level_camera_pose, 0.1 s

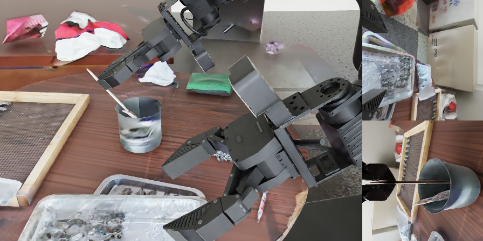R -159 325 734, -81 57 -15, 21 5 -98, 6. L -30 335 364, -82 57 -4, -6 0 100, 108. Camera 487, 0 50 87, 100 0 0
R460581434419557485521505402006 L493584341418557496494500600108

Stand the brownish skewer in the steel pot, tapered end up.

R463585434419557486521505402000
